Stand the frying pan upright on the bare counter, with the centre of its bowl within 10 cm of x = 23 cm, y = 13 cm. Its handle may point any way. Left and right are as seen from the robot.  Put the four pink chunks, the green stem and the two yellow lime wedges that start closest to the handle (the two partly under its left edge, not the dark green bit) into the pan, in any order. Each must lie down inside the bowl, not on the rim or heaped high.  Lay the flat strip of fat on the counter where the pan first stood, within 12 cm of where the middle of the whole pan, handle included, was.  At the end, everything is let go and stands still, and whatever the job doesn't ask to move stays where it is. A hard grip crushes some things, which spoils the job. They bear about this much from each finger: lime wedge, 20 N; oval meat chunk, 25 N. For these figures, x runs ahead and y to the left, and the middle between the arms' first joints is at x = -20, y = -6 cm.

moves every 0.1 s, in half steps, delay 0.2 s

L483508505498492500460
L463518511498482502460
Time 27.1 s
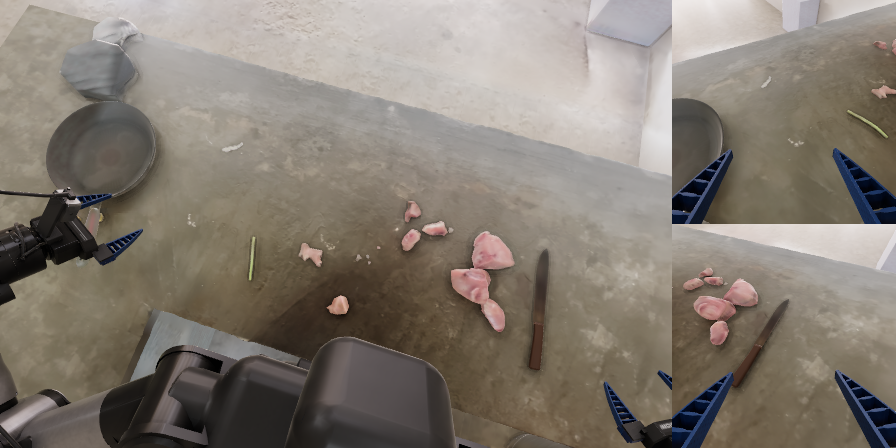C573 R638695238484560578598501520101e595667151 L395692316559555559571501429101e381668219

L438532517496460503467
L425540522492444503485e510480452
L420542520491438504495e509466450
L420548516489432504500
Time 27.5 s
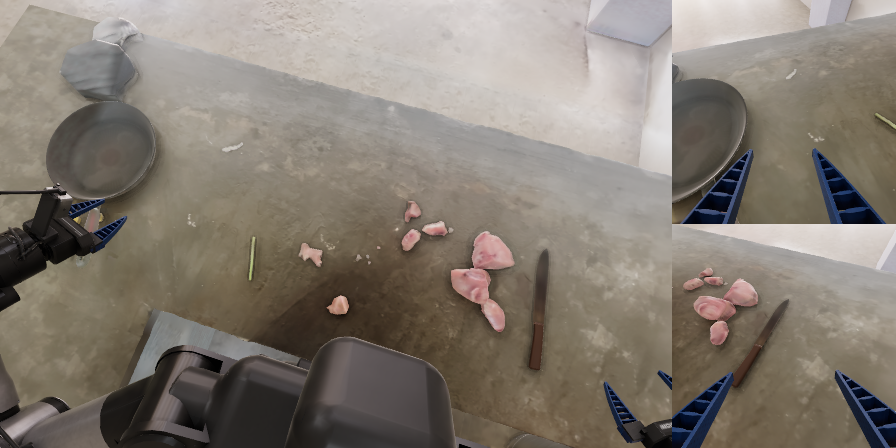C573 R638695238484560578598501520101e595667151 L387696319547557567581501442060e381669216

L422550516490436502500
L424552516490442502500
L445546512492464501500
L471540507494486503500
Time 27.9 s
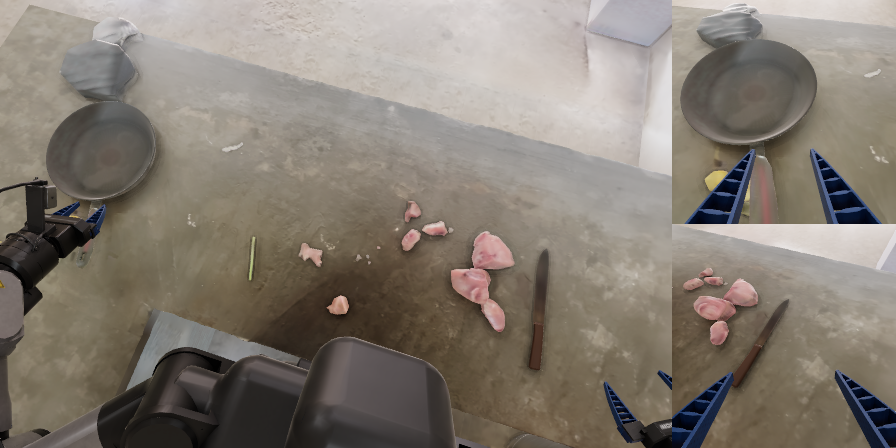C573 R638695238484560578598501520101e595667151 L366705324505562578600499495055e382661208

L482522503498492500500
L498506502
hold
hold
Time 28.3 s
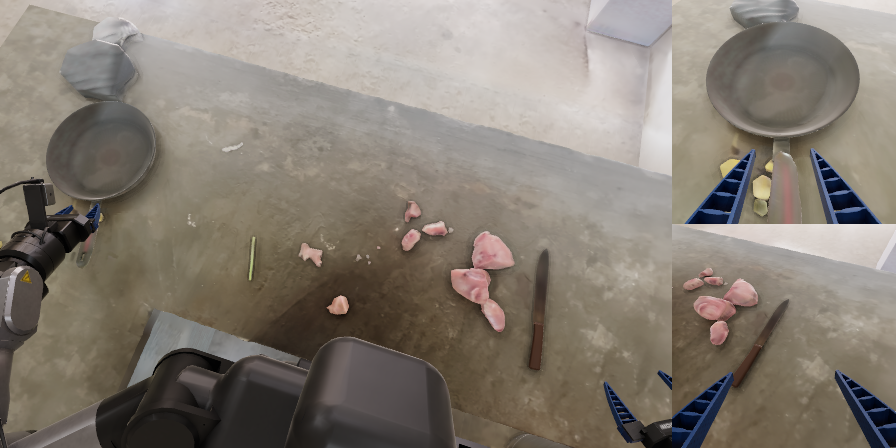C573 R638695238484560578598501520101e595667151 L360711326494564576600500507055e381657211

hold
L499520508
L499538516
L499556529
L499564539
L502548532
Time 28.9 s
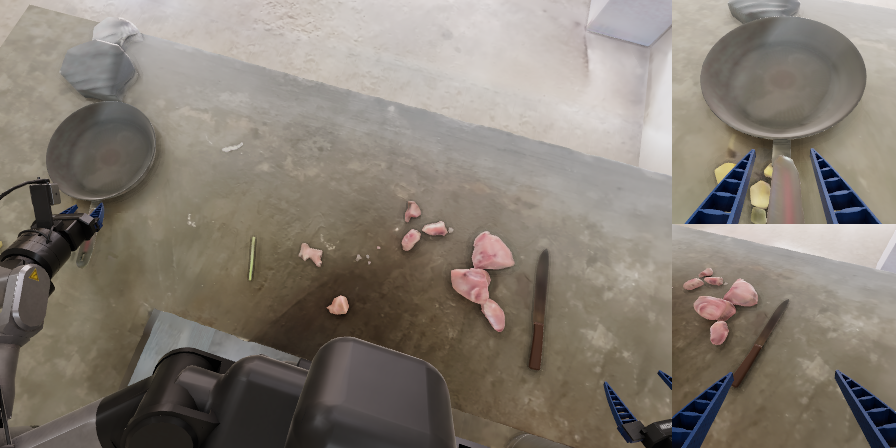C573 R638695238484560578598501520101e595667151 L360715328494564576600500507055e381659212

L502526524
L500510514500500500460
L501504506500500500460
L500502502500500500460
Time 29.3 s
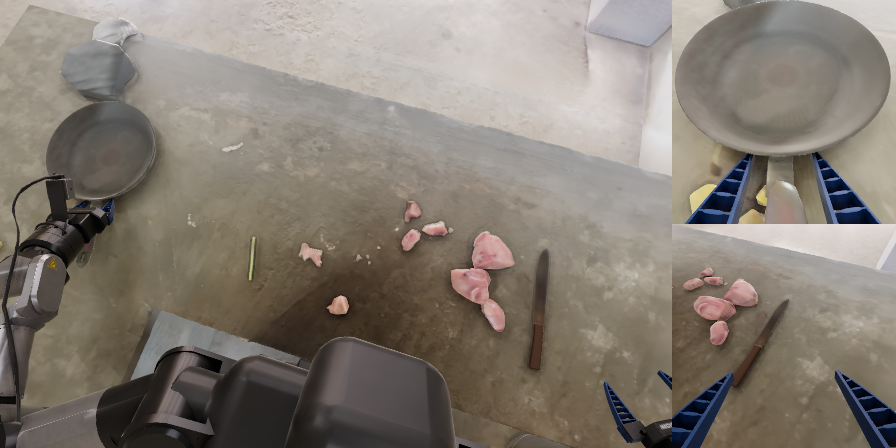C573 R638695238484560578598501520101e595667151 L360725334494564576600500507048e379663220

L500500500500500500473
L500500500500500500473
L500500500500500500473
L500486500
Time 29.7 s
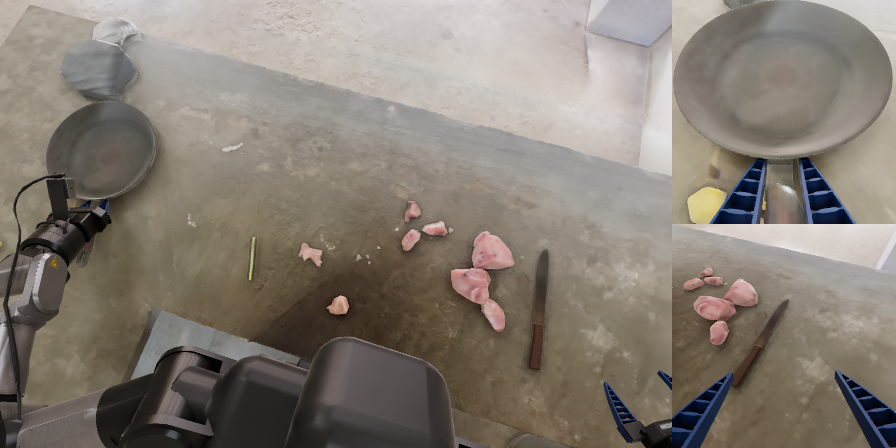C573 R638695238484560578598501520101e595667151 L360725335494564576600500507028e379663220

L500472500502500500490
L513442504506500501490
L524420508508500501490
L560420516509514503490
L592436514505526503490
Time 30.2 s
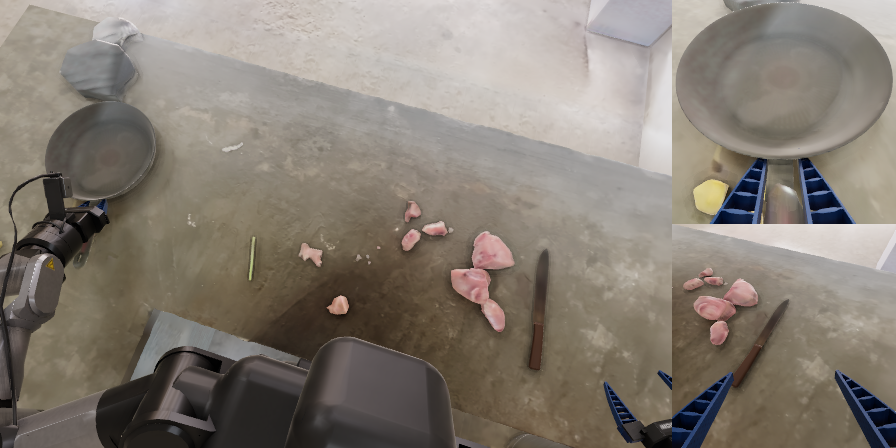C573 R638695238484560578598501520101e595667151 L362720333494565576600499508027e379660218

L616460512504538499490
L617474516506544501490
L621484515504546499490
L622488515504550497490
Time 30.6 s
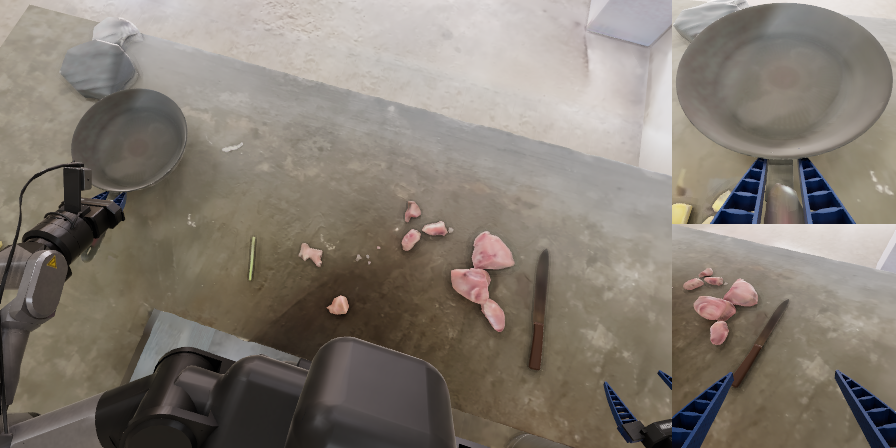C573 R638695238484560578598501520101e595667151 L381711335511564576599500486027e379658218

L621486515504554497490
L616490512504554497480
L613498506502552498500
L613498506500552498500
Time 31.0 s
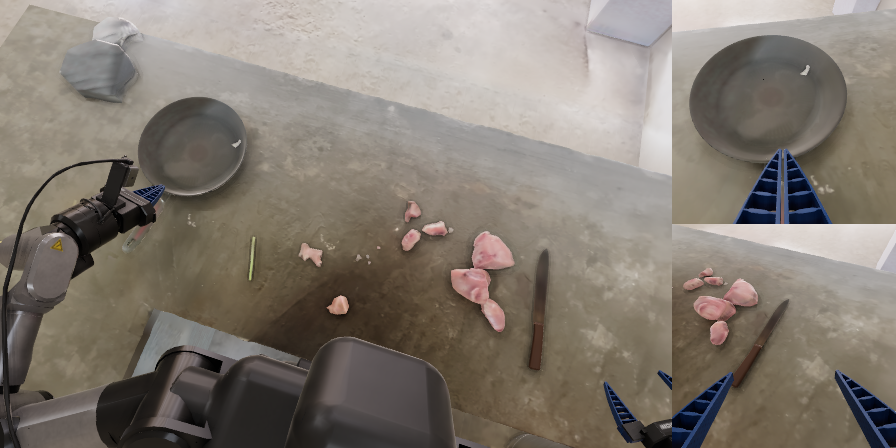C573 R638695238484560578598501520101e595667151 L404709337536562569589500454002e378661224

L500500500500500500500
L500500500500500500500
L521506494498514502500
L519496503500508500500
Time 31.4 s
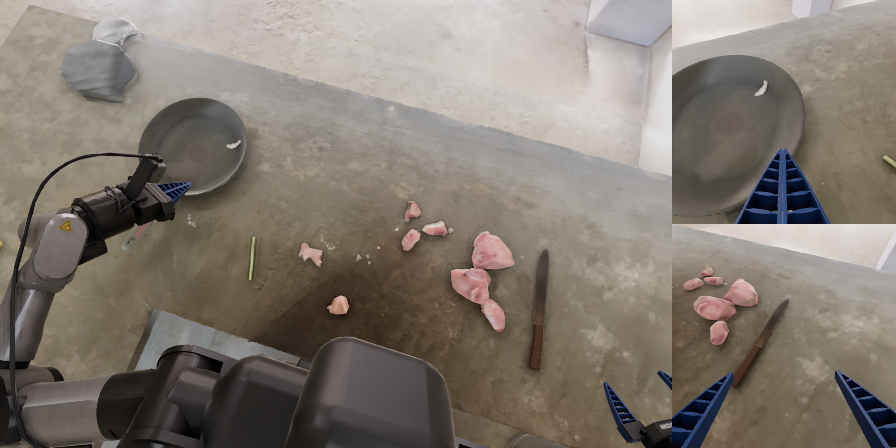C573 R638695238484560578598501520101e595667151 L419709338552561559575500434000e378663233

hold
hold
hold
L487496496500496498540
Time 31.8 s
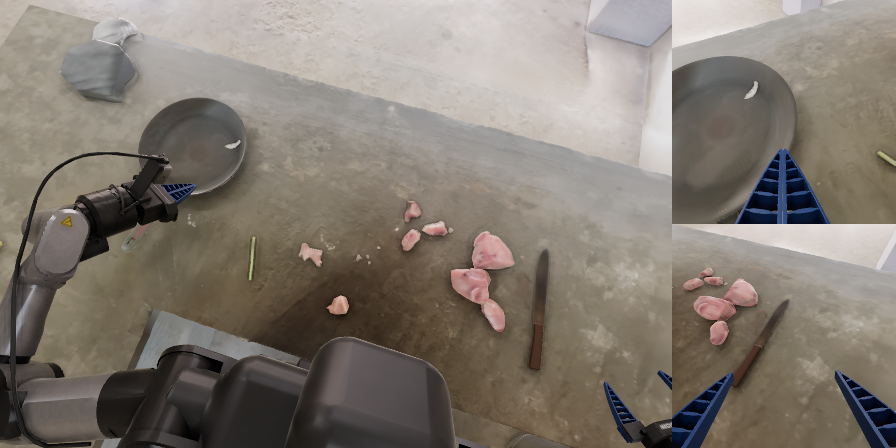C573 R638695238484560578598501520101e595667151 L421710337555562556571500430000e378663234

L474492492500492500540
L445494489498476500540
L424496483498462502524
L415502481498456502510
L417506478498456502500
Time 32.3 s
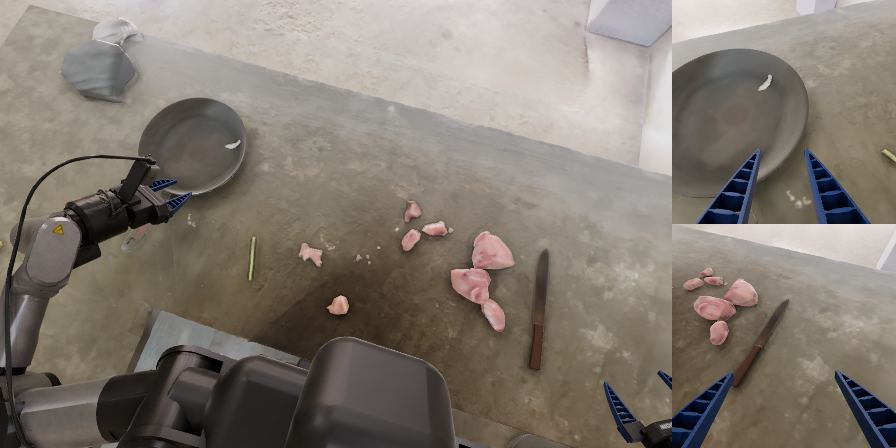C573 R638695238484560578598501520101e595667151 L413709336548563562580499440047e378662229

L442514484498472502500
L468520490498490502500
L487512494
L493504497
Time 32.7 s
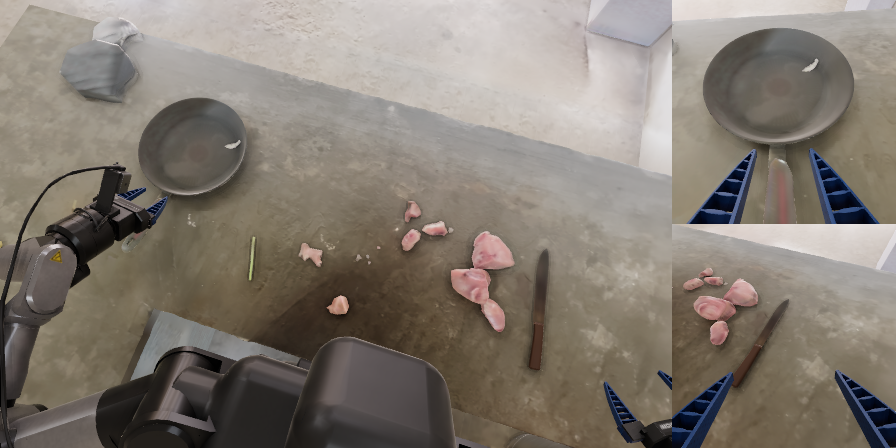C573 R638695238484560578598501520101e595667151 L400710333531564571592500461053e379660219

hold
hold
L501518508
L505536515
L515556526
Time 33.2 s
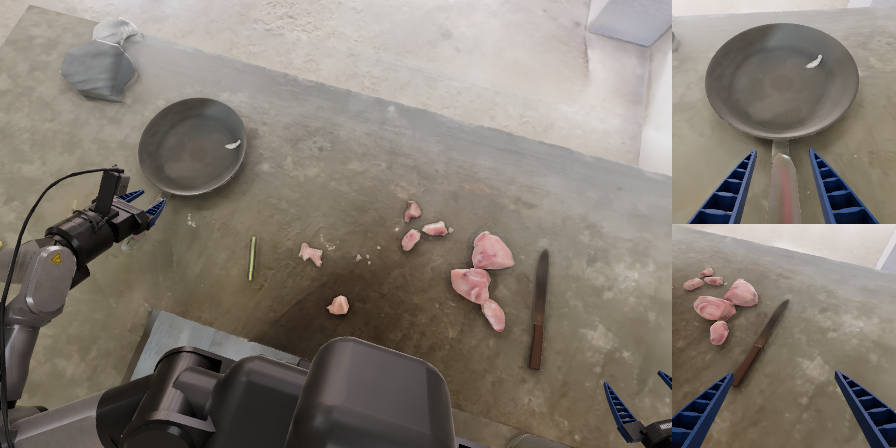C573 R638695238484560578598501520101e595667151 L398712333529564571592500462053e379661219

L517564536
L515548530
L512526522
L506510513500498500460
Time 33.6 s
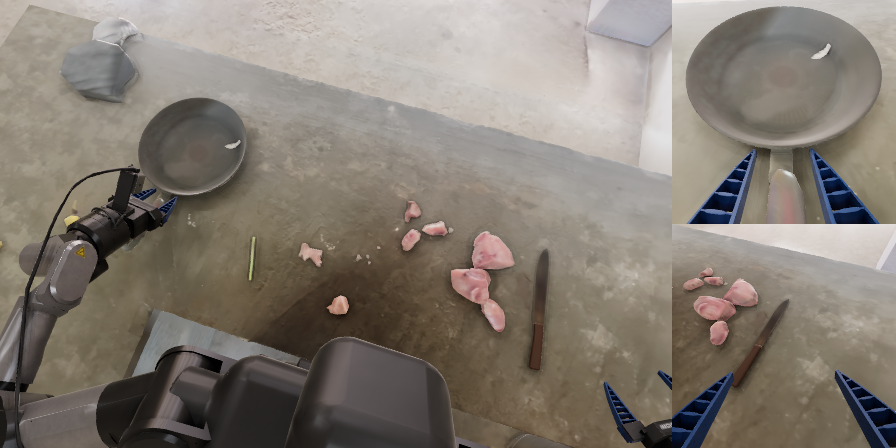C573 R638695238484560578598501520101e595667151 L400723338529564571592500462053e379663225

L503502506500498500460
L502500502500500500461
L502500502500502500474
L502500500500502500474
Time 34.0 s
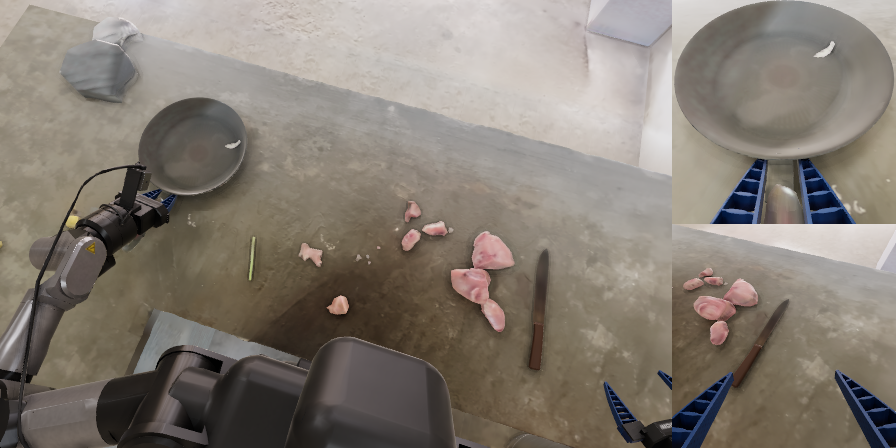C573 R638695238484560578598501520101e595667151 L401725340529564571593500463027e378664228

L502500500500500500474
hold
hold
hold
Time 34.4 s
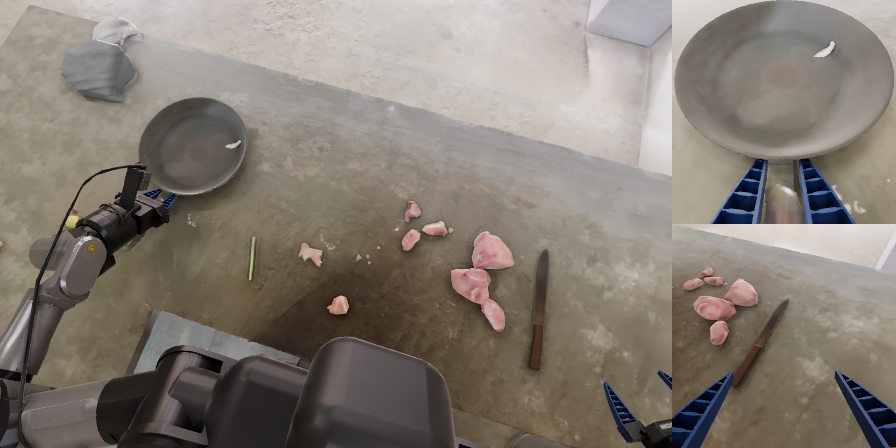C573 R638695238484560578598501520101e595667151 L401725340529564571593500463027e378664228

L502486500502500500490
L502472500
L511442504506500499490
L520416511510500498490
L559420512508516499490
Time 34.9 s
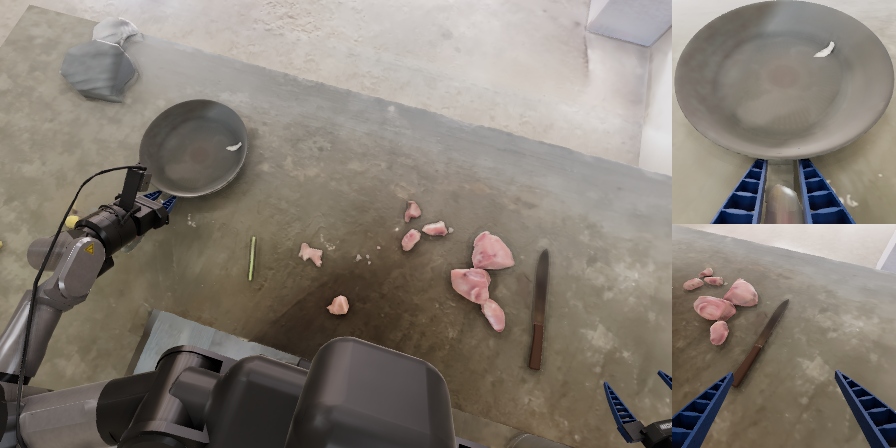C573 R638695238484560578598501520101e595667151 L403723339529565570593499462027e378663227

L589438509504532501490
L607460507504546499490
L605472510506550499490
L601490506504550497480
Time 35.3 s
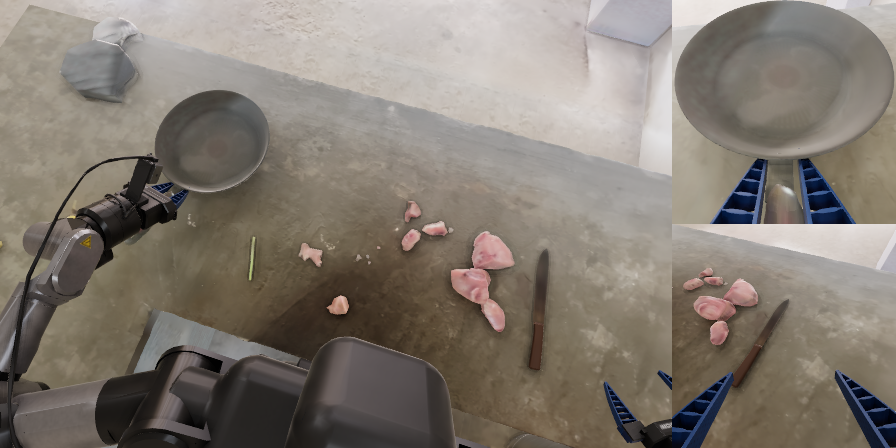C573 R638695238484560578598501520101e595667151 L417711339541564565585500447024e378659230

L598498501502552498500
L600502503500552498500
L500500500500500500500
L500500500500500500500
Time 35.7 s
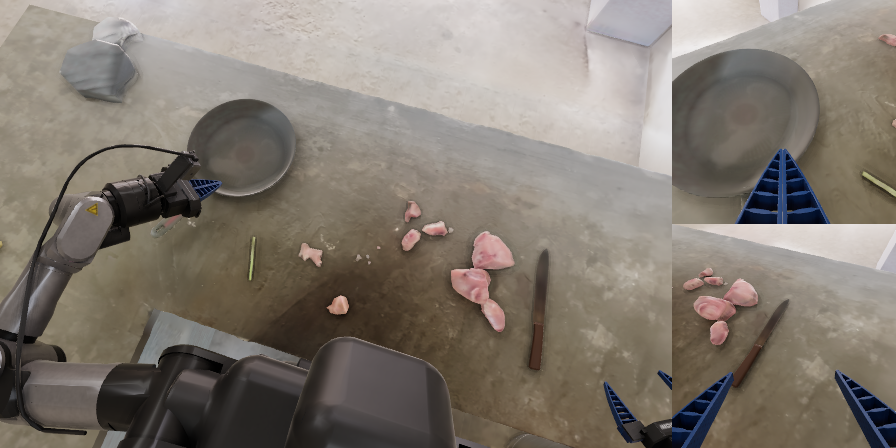C573 R638695238484560578598501520101e595667151 L439710339564562545557500418000e379661243

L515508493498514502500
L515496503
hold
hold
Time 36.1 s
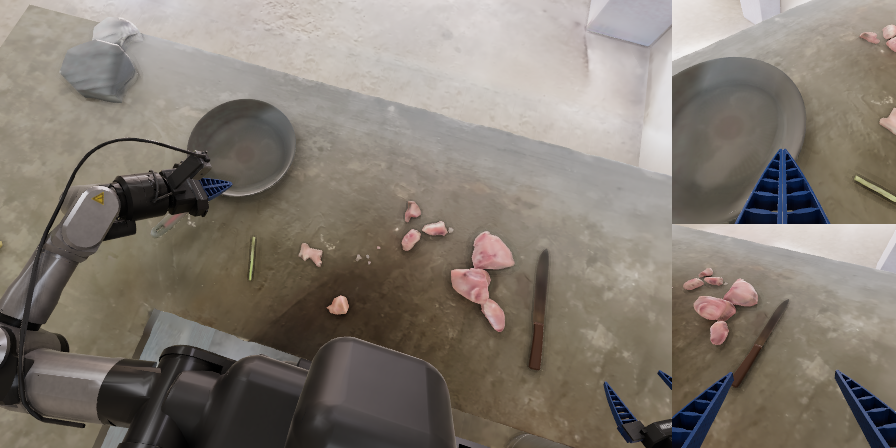C573 R638695238484560578598501520101e595667151 L442710339567562542553500415000e379661247

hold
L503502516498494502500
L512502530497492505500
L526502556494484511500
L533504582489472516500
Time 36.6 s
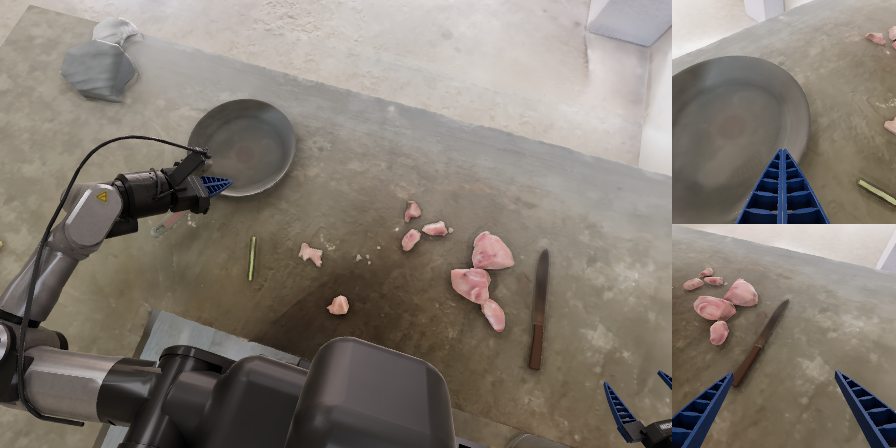C573 R638695238484560578598501520101e595667151 L442710341565563543555500416000e380658250

L537506573487474517500
L526500556491478516500
L536498567489474518500
L532496553492480512500
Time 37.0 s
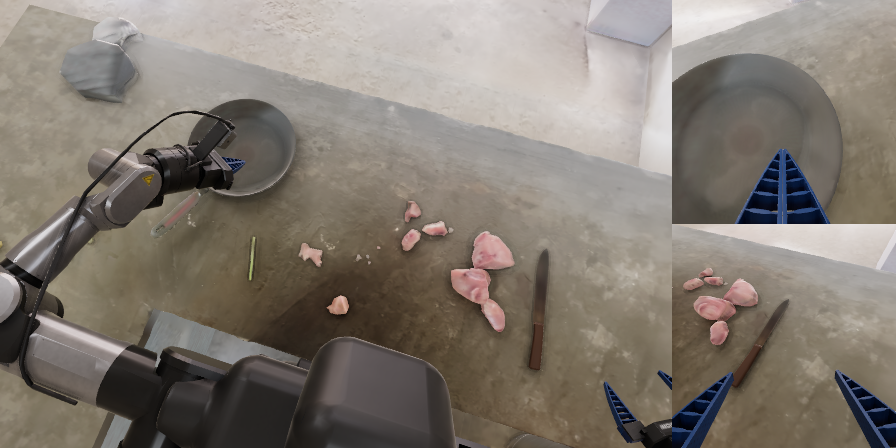C573 R638695238484560578598501520101e595667151 L448712354549573547570498429000e386649265

L555502559490478510500
L558526575478462516500
L586532560482470511500
L584540540487478506500
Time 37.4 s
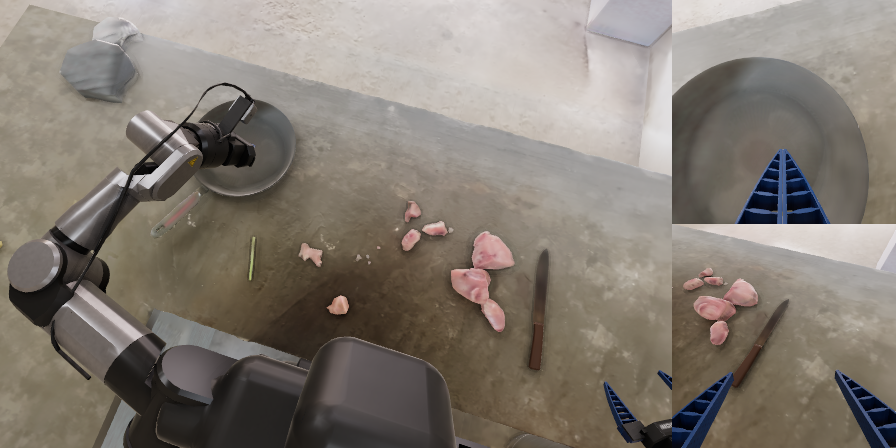C573 R638695238484560578598501520101e595667151 L454715367529584546584500446000e397656280

L557542514492490503500
L538530499
L514516500
L506506499
